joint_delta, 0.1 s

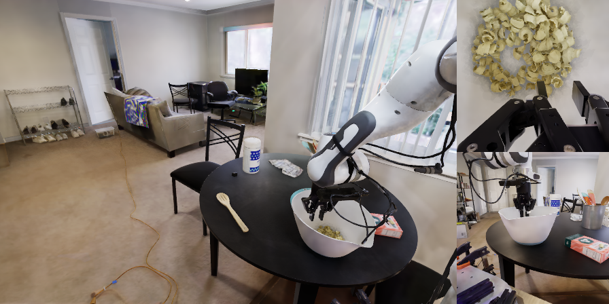R joints 6 7 -6 -146 2 154 10, 455 -5 123, -1 -1 -100, 17 98 -1, 33. Camera -98 523 706, 87 -26 -41, -29 -96 1

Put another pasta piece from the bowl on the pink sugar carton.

R499505500506502500499501
